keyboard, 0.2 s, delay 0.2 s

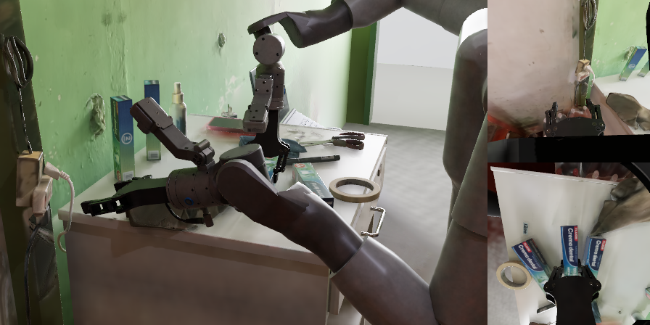R 47 525 1217, -3 99 -17, -98 1 19, 30. L -209 426 904, -85 30 44, 46 0 89, 72. Camera 572, 0 38 93, 100 0 0

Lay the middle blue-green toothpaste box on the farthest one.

R> a3 r5 w7 k1 e2 x10
